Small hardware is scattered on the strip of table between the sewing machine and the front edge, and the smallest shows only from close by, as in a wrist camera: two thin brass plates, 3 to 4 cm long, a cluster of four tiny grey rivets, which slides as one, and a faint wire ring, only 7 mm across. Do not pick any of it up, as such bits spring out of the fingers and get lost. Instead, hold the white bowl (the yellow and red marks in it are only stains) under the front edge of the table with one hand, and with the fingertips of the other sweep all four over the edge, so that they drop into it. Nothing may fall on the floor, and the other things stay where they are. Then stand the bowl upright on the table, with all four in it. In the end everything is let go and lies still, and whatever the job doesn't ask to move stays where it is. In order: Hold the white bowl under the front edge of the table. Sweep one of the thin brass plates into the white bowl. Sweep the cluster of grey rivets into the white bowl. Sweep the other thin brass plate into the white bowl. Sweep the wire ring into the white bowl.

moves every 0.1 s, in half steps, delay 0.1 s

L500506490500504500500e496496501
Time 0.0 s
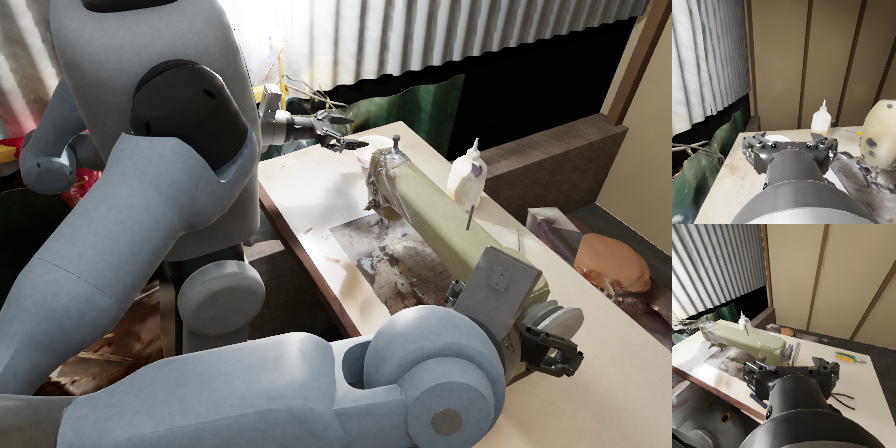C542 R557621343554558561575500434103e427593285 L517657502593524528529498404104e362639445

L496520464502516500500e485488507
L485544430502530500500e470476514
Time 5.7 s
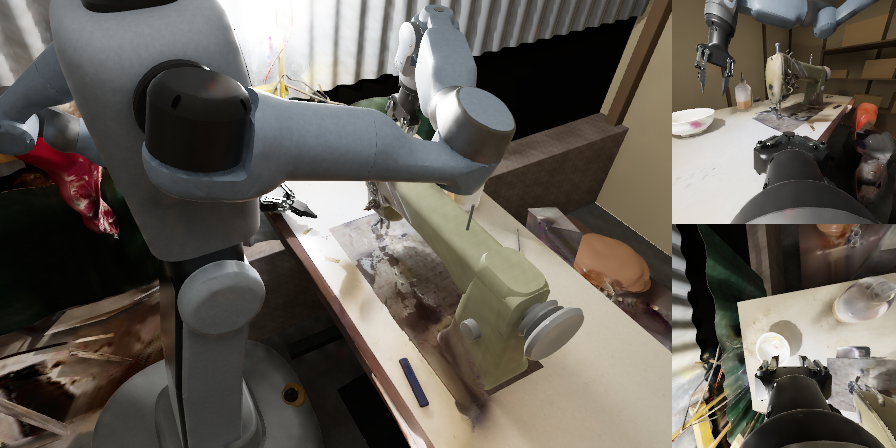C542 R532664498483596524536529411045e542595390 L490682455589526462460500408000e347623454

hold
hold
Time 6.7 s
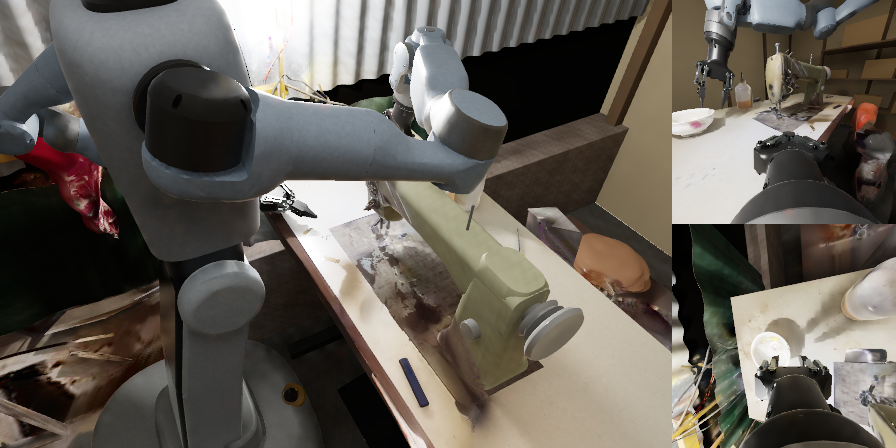C542 R530676501482595524536529411045e540596392 L490682455589526462460500408000e347623454

R496534501
R500514502500500500460
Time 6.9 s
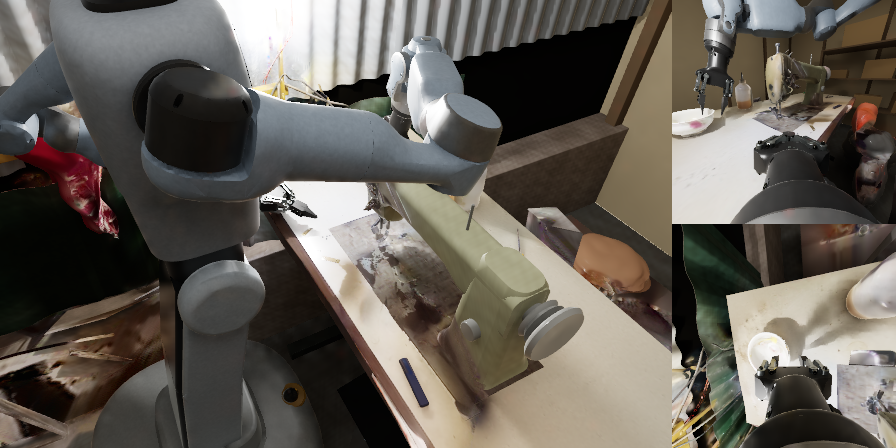C542 R529680501482595524536529411045e540598393 L490682455589526462460500408000e347623454

R500506500500498500460
R502502500500500500466
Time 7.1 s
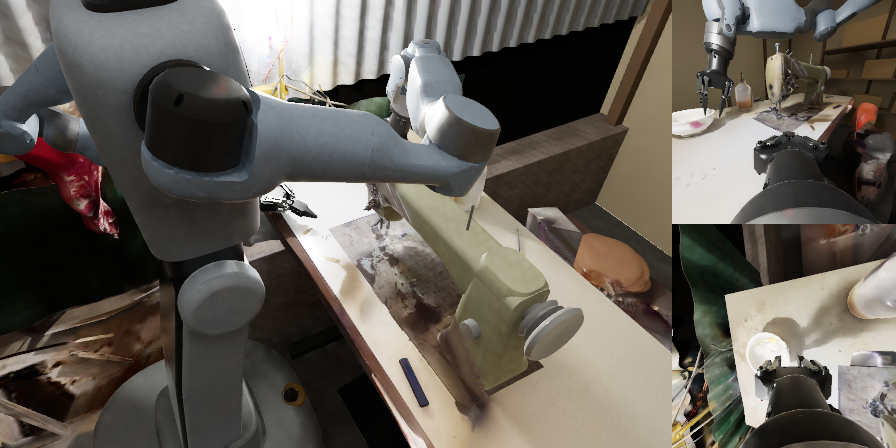C542 R529681501482595524536529411024e539599393 L490682455589526462460500408000e347623454

R502500500500500498486
hold
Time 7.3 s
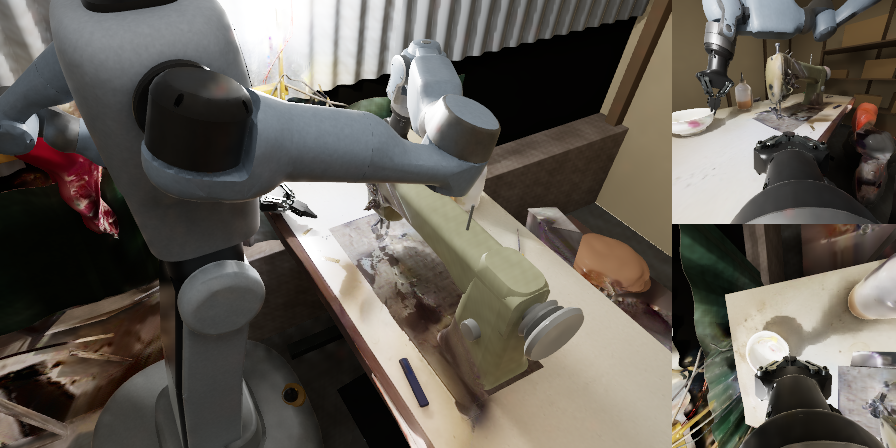C542 R529681501482595524536529411003e539599393 L490682455589526462460500408000e347623454

hold
hold
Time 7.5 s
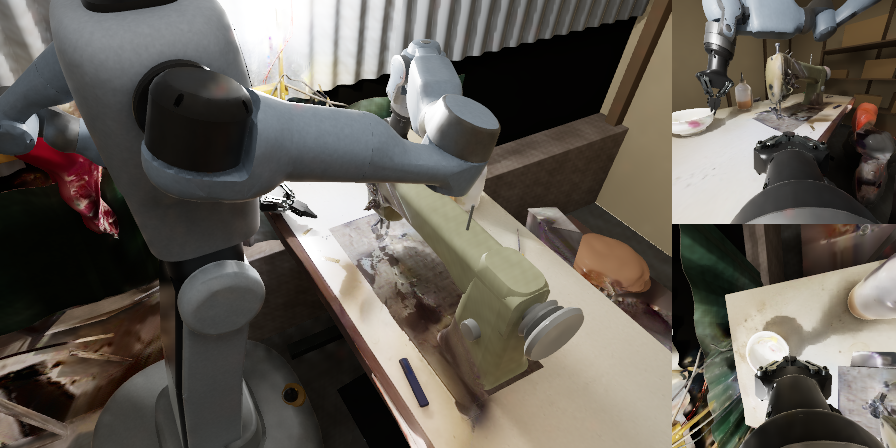C542 R529681501482595524536529411003e539598393 L490682455589526462460500408000e347623454

R498496498
R496490499
R491476496500502500498
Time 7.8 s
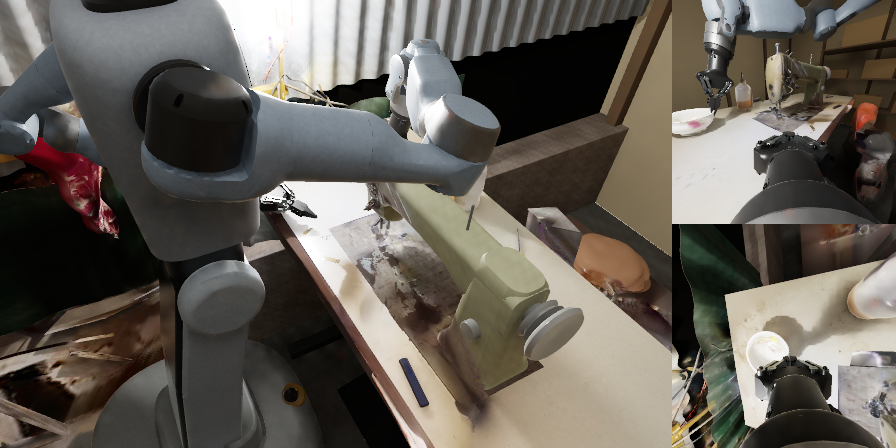C542 R529681501483596524536528411003e539598393 L490682455589526462460500408000e347623454

R489464494e512478489
R489466498e510478492
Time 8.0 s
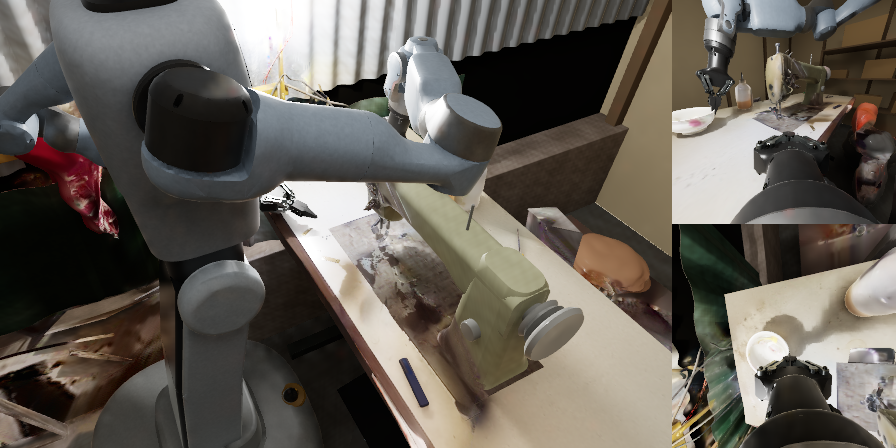C542 R528679500483596523535528411003e540597393 L490682455589526462460500408000e347623454

R494476499502500500498
R498490498
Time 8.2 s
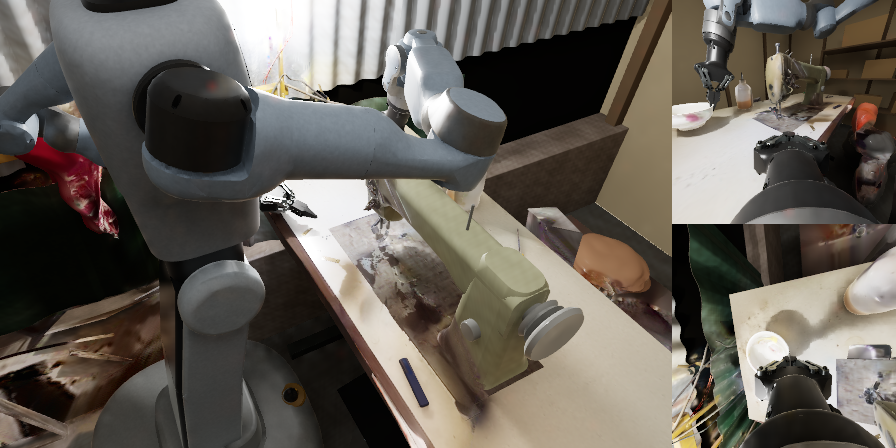C542 R527676500483596524535528411003e541595392 L490682455589526462460500408000e347623454

R500494500
R500494502
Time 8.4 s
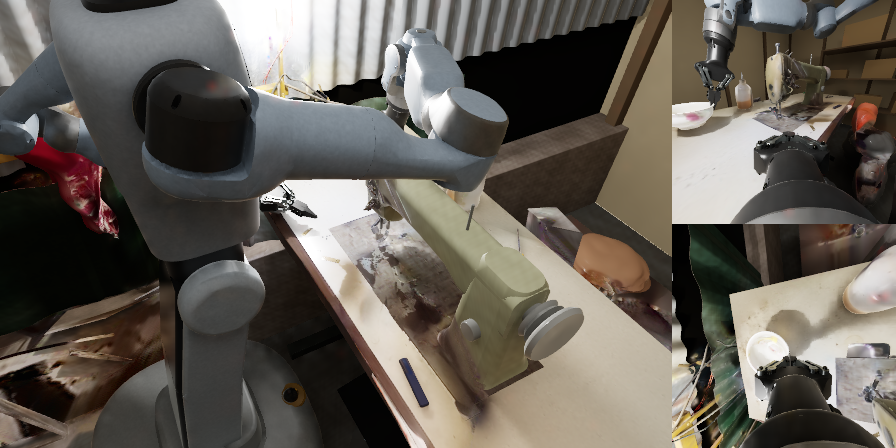C542 R527675500483596524535528411003e541595392 L490682455589526462460500408000e347623454

R500494502
R500496502
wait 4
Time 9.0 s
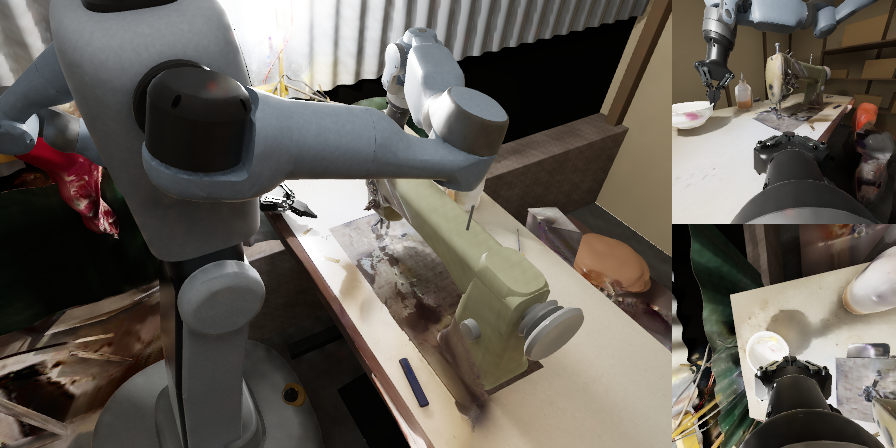C542 R527675500483596524535529411003e541595392 L490682455589526462460500408000e347623454

hold
R491496494
R481494488
R460486476500502500498
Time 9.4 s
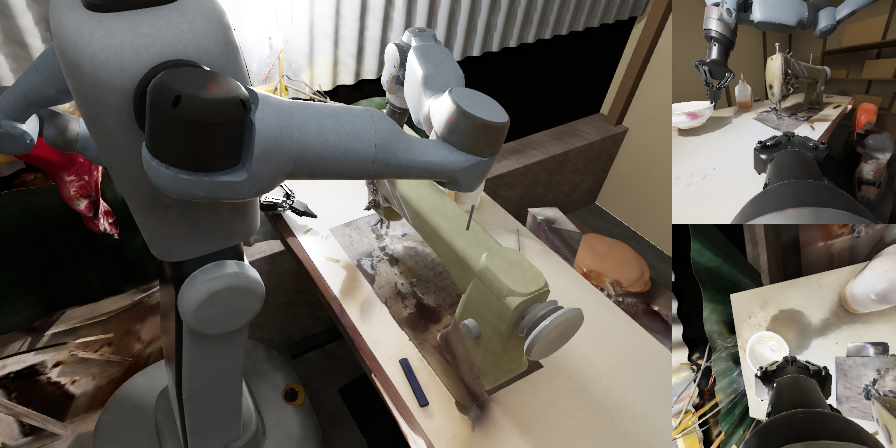C542 R526674499483596524535529411003e541595391 L490682455589526462460500408000e347623454

R443482463
R417474448500502502498
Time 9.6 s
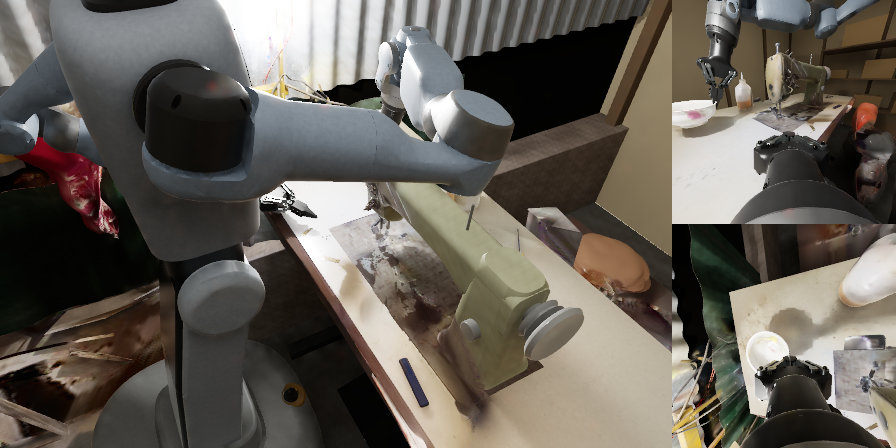C542 R522673496484596524533528410003e542595388 L490682455589526462460500408000e347623454

R401470437500502502498
R391466429502500500498
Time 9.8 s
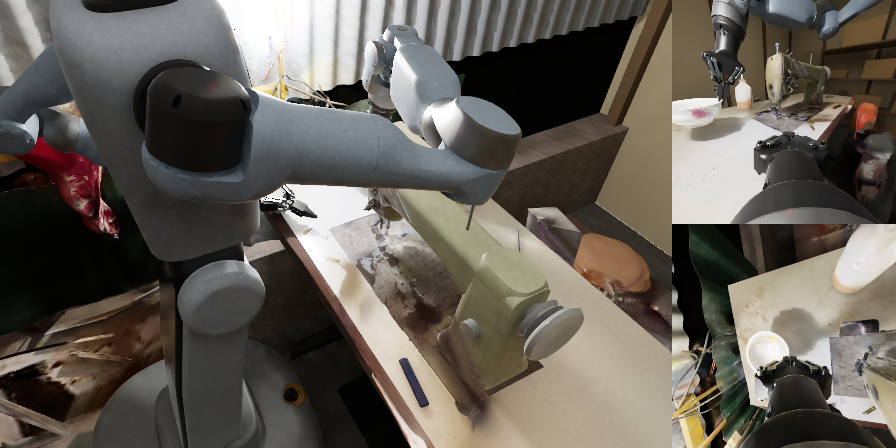C542 R515670490484596524531528409003e544595384 L490682455589526462460500408000e347623454

R388466426502500500498
R401470410500500500498
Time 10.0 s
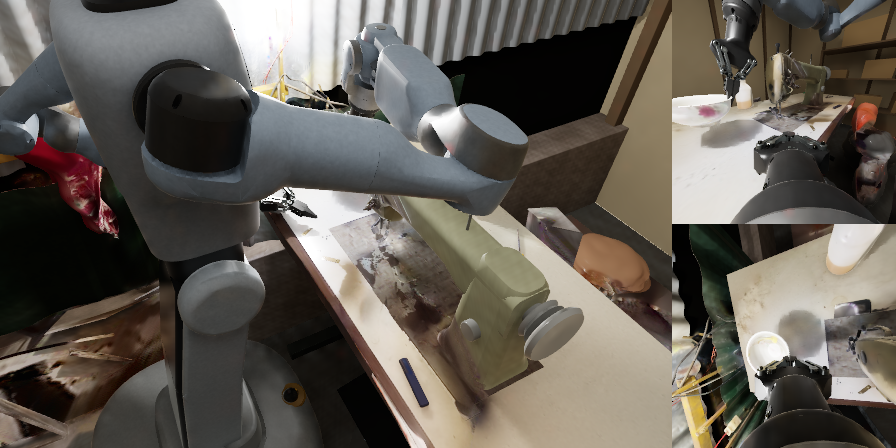C542 R504666483485596525530529409003e545596379 L490682455589526462460500408000e347623454

R415474399500500500498
R447486384
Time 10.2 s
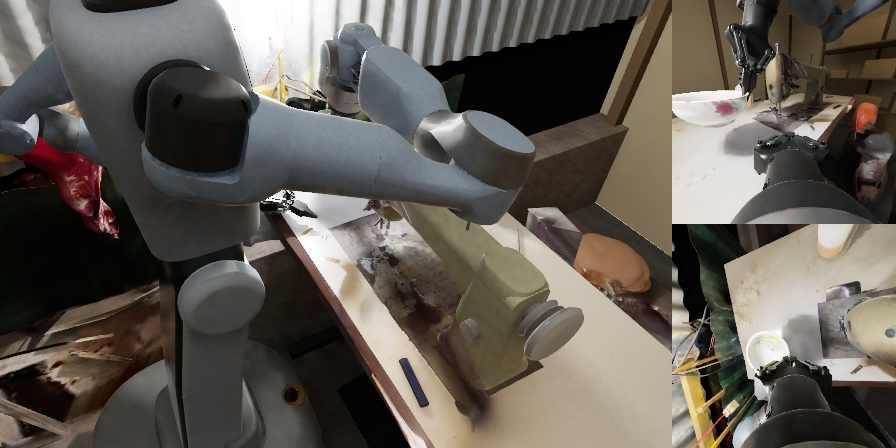C542 R495663474485596525529529409003e546596374 L490682455589526462460500408000e347623454

R465494374500500502498e513478397
R493506371e506466376
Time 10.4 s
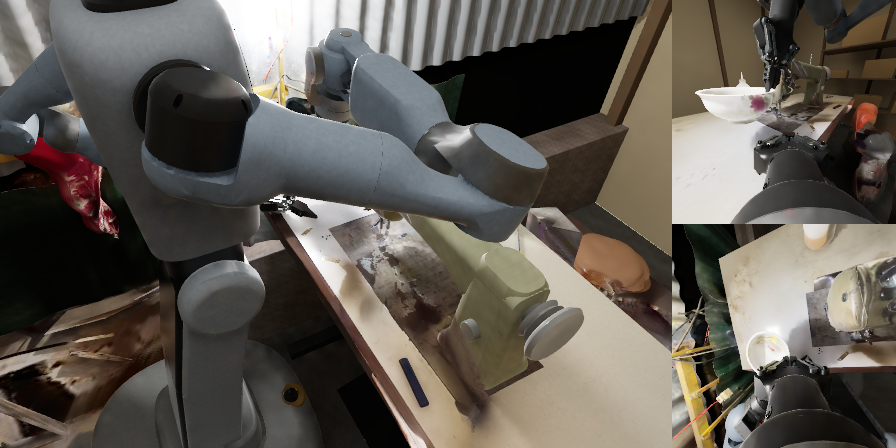C542 R491662462485596525528529408003e547595365 L490682455589526462460500408000e347623454

R510508373
R520514373
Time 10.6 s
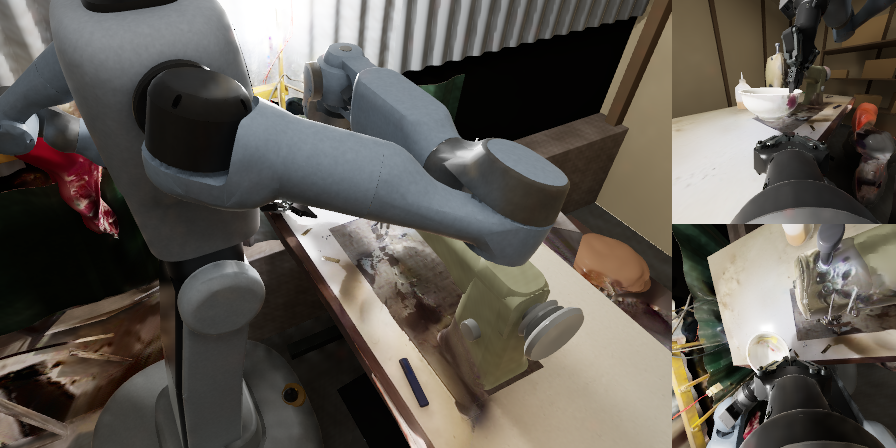C542 R492662449485595526527529408003e547592351 L490682455589526462460500408000e347623454

R523516375e471442353
R521522377e458430358
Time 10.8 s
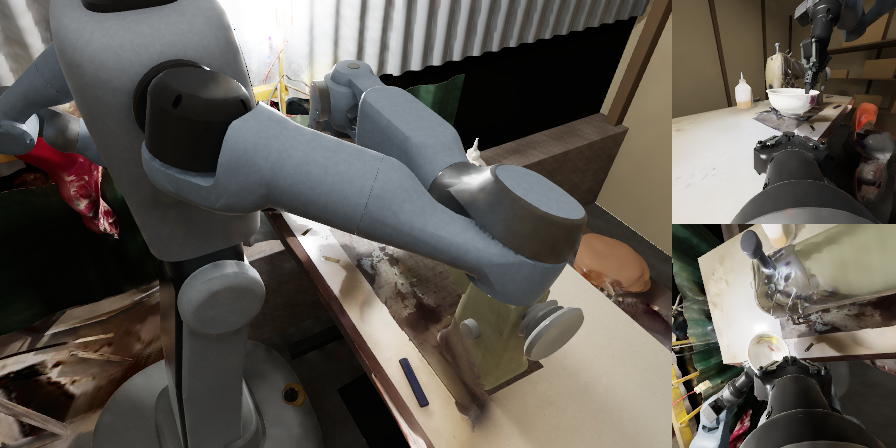C542 R495664436485595526528529408003e544588336 L490682455589526462460500408000e347623454

R524526380
R518532384500498500498
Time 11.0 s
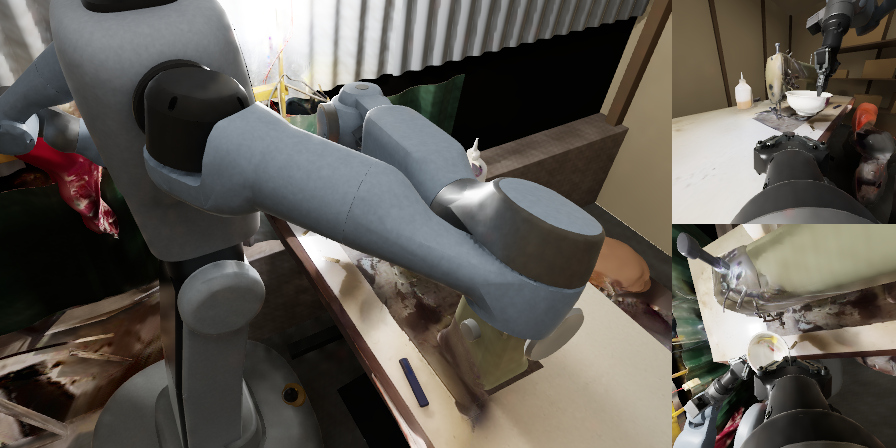C542 R497665427485595526528529409003e541582324 L490682455589526462460500408000e347623454

R514536385e413456379
R506536384498498502498e403452392
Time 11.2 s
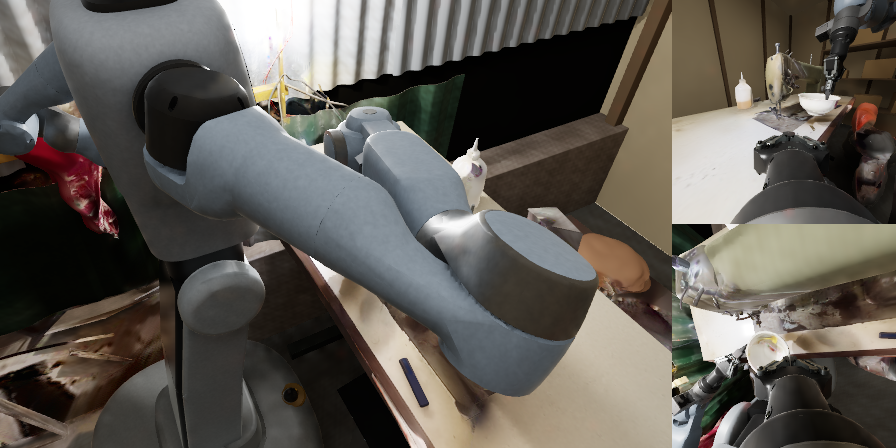C542 R500669412485595526529530409003e530578307 L490682455589526462460500408000e347623454

R504532383
R488522384
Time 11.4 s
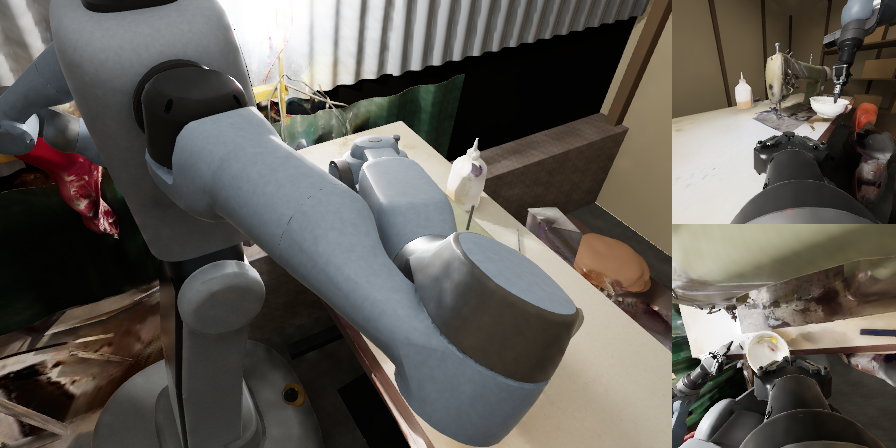C542 R502673400485595526530529409003e519573295 L490682455589526462460500408000e347623454

R475516383498500502498
R466510387
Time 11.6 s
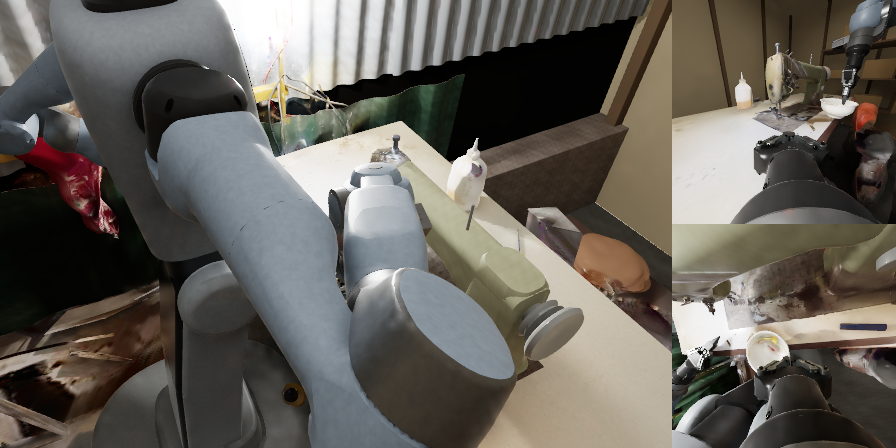C542 R501675388485596526531529409003e504570285 L490682455589526462460500408000e347623454

R463508385
R462526396498500502498e339480465
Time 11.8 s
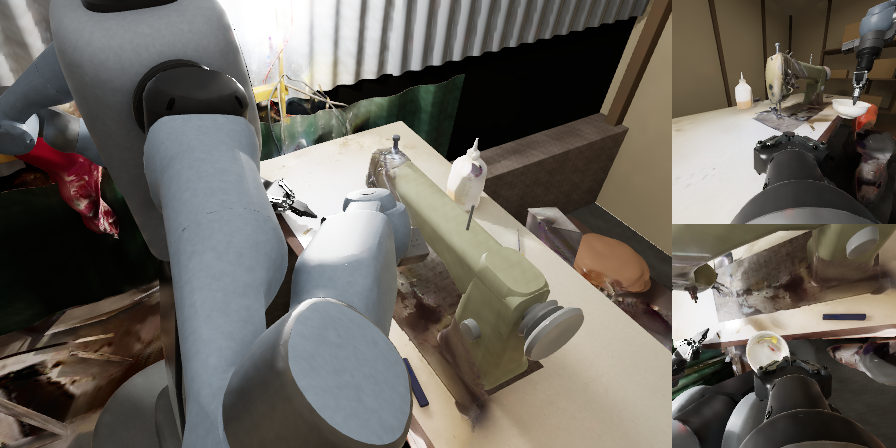C542 R498676376485596525531529410003e487567278 L490682455589526462460500408000e347623454

R462546406e395468487
R476580454
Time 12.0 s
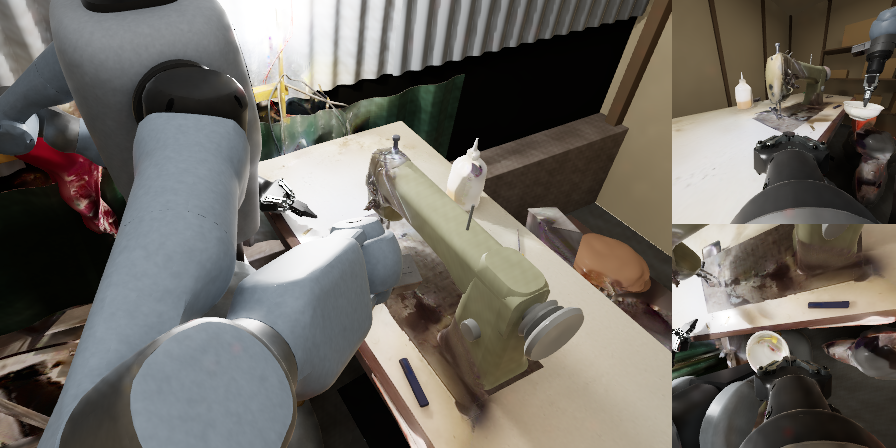C542 R495679366485596525532529410003e474564275 L490682455589526462460500408000e347623454

R482610483
R482618510
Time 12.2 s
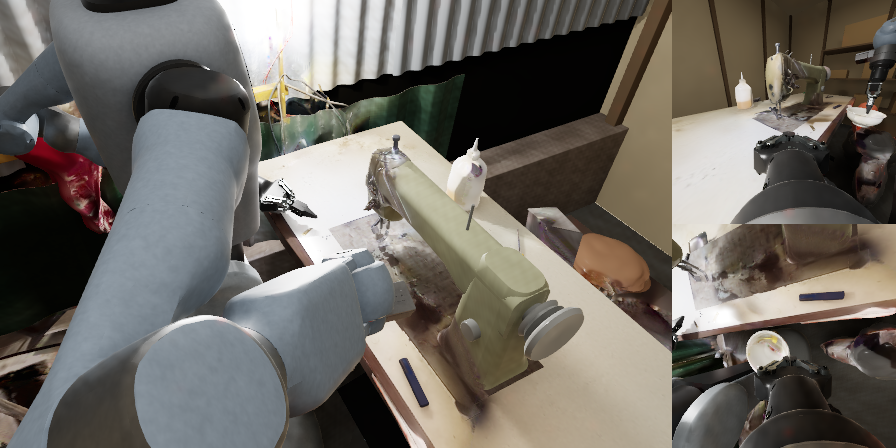C542 R494685363486596525531529410003e473563275 L490682455589526462460500408000e347623454

R483614516e660544550
R485568556498506502498e669538575
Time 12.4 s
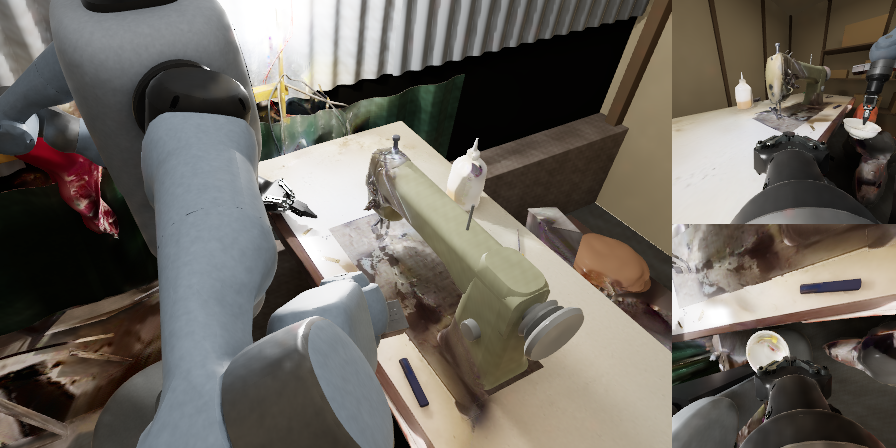C542 R493699366485595526531529409003e492567280 L490682455589526462460500408000e347623454

R487526593498512502498
R493504612498512500498e668528628
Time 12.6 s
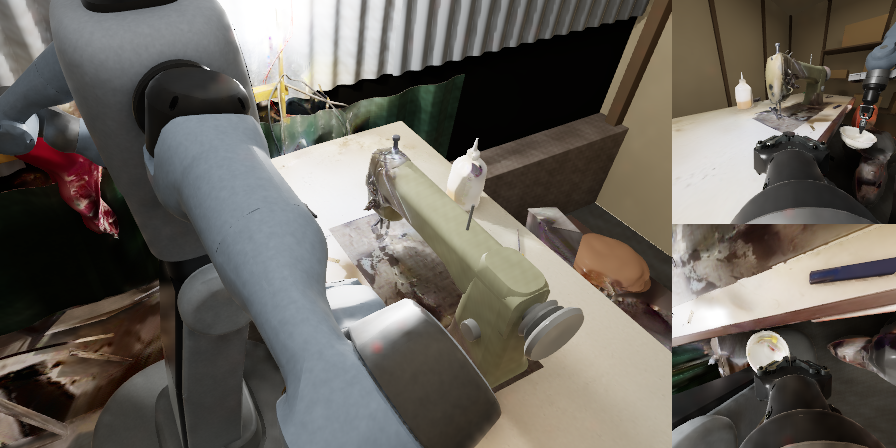C542 R491705372485595526526529408003e509571288 L490682455589526462460500408000e347623454

R486498619500510500498e646534641
R475500612
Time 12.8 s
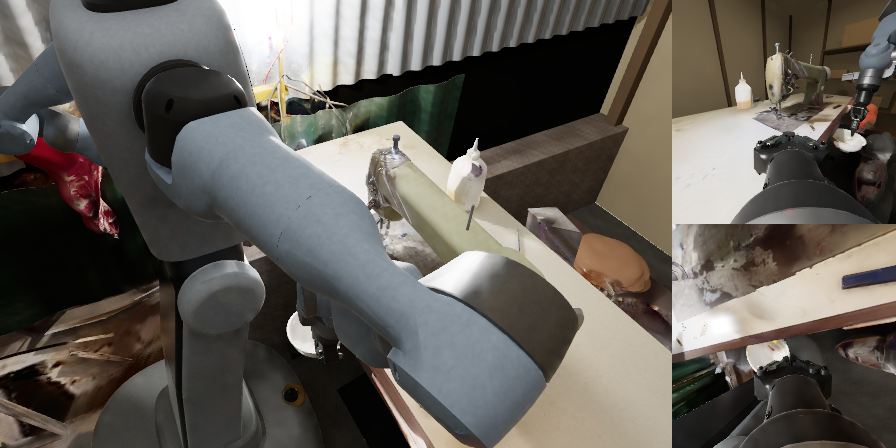C542 R491705385487596526521529407003e525575301 L490682455589526462460500408000e347623454

R463500614502502502498
R451500608502498502498
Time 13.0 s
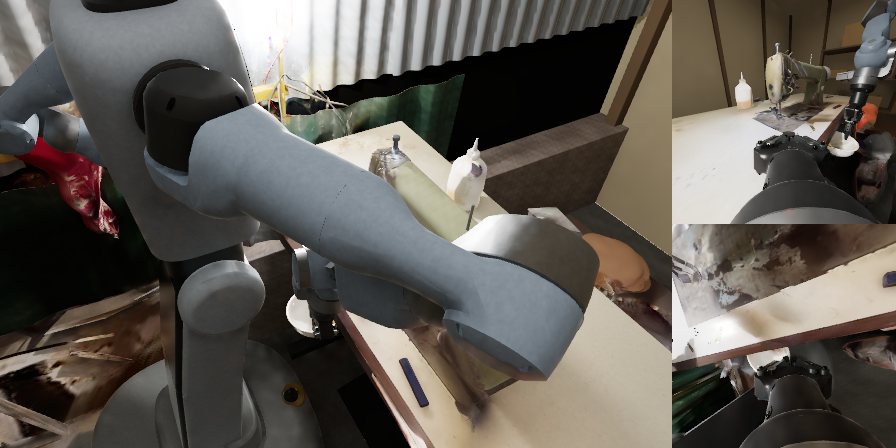C542 R489705397488596527519529406003e536580315 L490682455589526462460500408000e347623454

R448502603e560544659
R452502590500496500498e546532650
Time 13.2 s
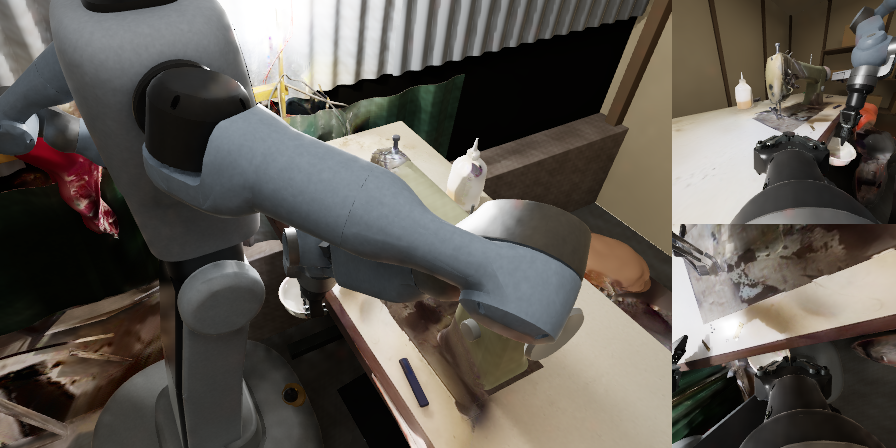C542 R484705408487595527519529406003e542585328 L490682455589526462460500408000e347623454

R465502575500494498498
R477504548
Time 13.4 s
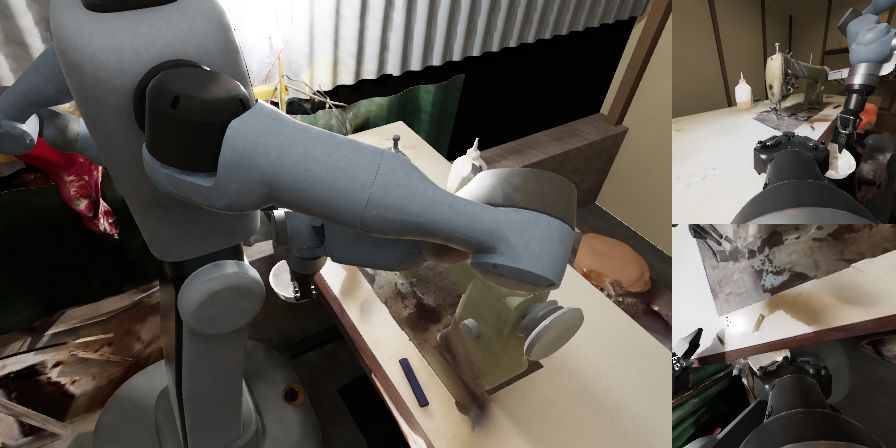C542 R479705417487596527521529406003e546589343 L490682455589526462460500408000e347623454

R484502532
R494504511
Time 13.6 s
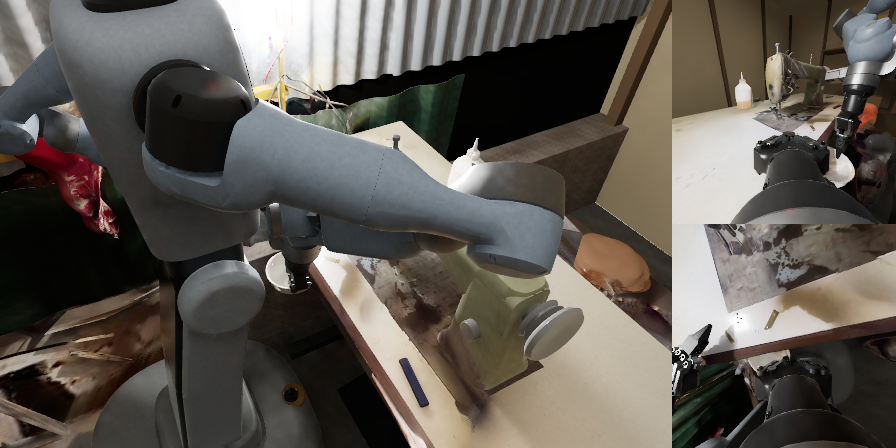C542 R477705421487596526521529407003e547591348 L490682455589526462460500408000e347623454

R497502505e503494514
Re504492509
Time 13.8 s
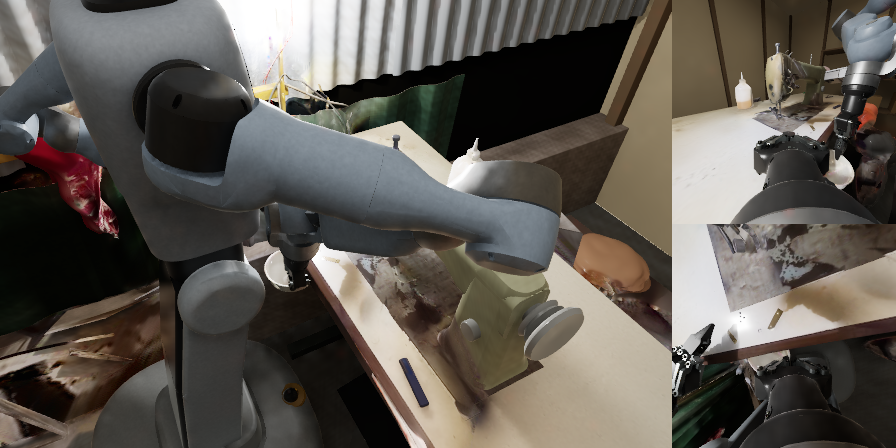C542 R477705422487596526521529407003e547592350 L490682455589526462460500408000e347623454

hold
hold
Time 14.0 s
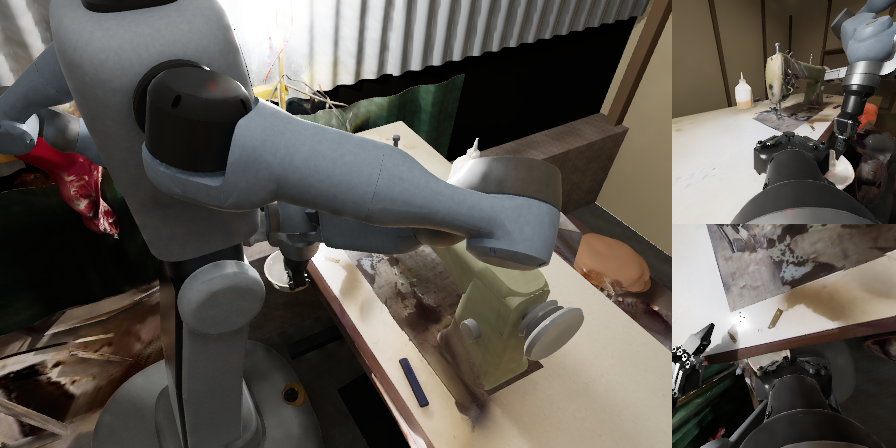C542 R476705422487596526521529407003e547591351 L490682455589526462460500408000e347623454

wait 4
L500504500
L500508500
L502514500
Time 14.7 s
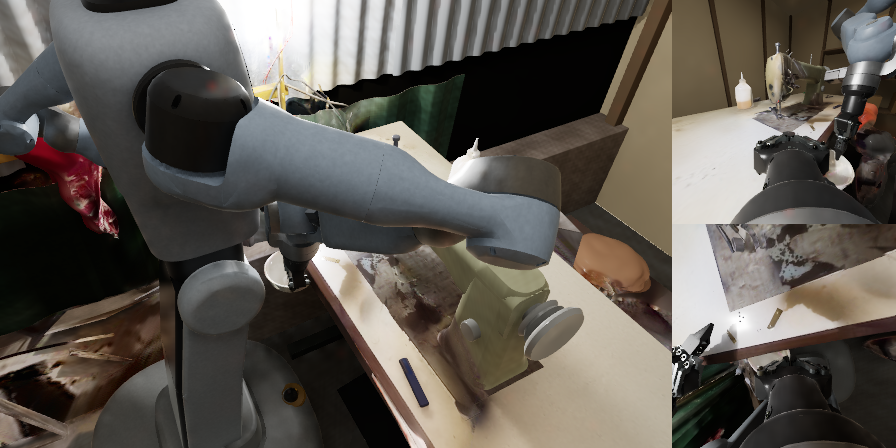C542 R476705422487596526521528407003e547591351 L490682455589526462460500408000e347623454

L502518500
L502520500
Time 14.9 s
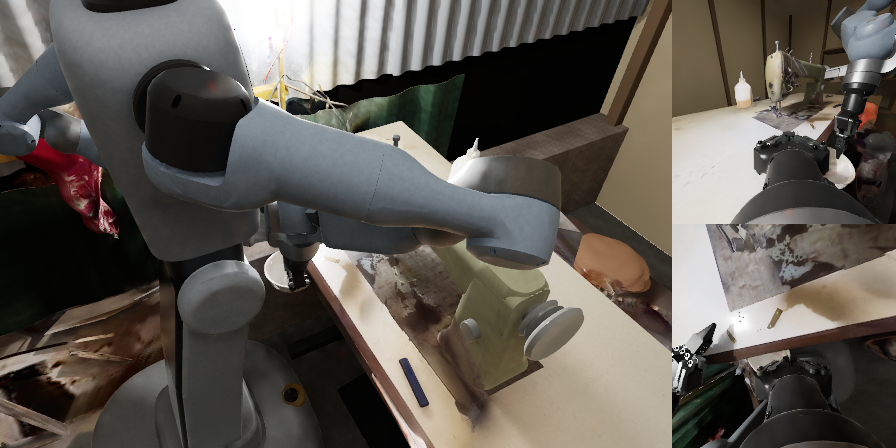C542 R476705422487596526521528407003e547591351 L490683455589526462460500408000e347624454

L500520500
L500516500
